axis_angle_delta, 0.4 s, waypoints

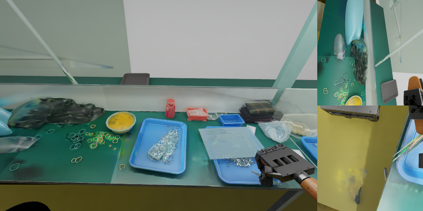R 478 -498 863, -10 -7 -99, -86 51 6, 12, tips -96 -82 141, -84 -96 138, -55 -105 135, -38 -90 41, -19 -109 33. L 792 655 1558, 58 5 -81, 63 60 49, 49, tips -95 74 149, -102 123 152, -77 141 150, -38 91 41, -19 109 34. Base. Camera 93 2 1549, 81 0 -59, 0 -100 0

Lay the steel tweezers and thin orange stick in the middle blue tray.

right position: 4.2 3.8 -0.9; rotation: 0.14 0.15 0.98 5.0; gripper: 1.0; thumb: 0.0 0.0 0.0; index: 0.0 0.0 0.0; middle: 0.0 0.0 0.0; ring: 0.0 0.0 0.1; little: 0.0 0.0 0.1
left position: 0.0 0.0 0.0; gripper: 4.8; thumb: 0.0 -0.1 0.1; index: 0.0 -0.1 0.0; middle: 0.0 -0.1 0.0; ring: 0.0 0.0 0.1; little: 0.0 0.0 0.0
base: 0.0 0.0 0.2
